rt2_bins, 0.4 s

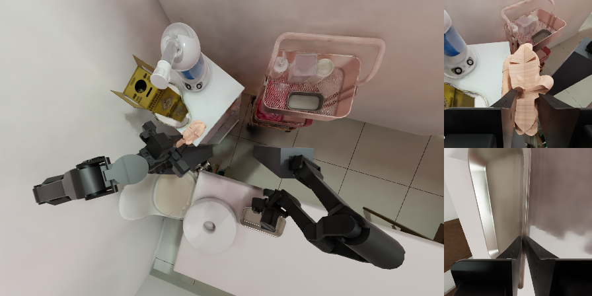R -272 -194 47, -67 4 -74, 72 -20 -66, 3. L 104 132 308, 47 -56 -68, -76 -65 1, 16. Camera 91 -37 709, -4 11 -99, 0 -99 -11

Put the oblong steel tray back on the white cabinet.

0 138 145 190 128 128 96 255 128 128 128 128 128 128 255
